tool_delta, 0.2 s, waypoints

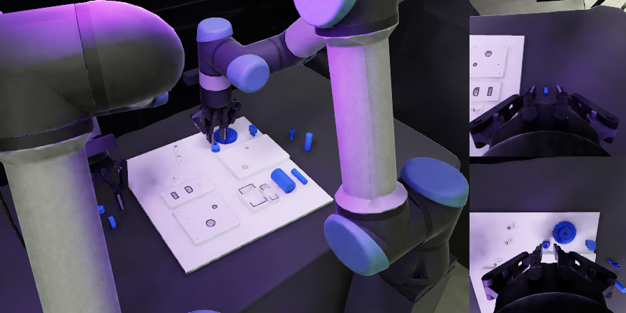R -47 781 993, -1 100 1, 85 0 53, 25. L -272 778 741, 25 88 -40, -85 0 -53, 43. Camera 835, 0 65 76, 100 0 0

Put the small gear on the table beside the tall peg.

R500493503500498500501 L500500500500501501501
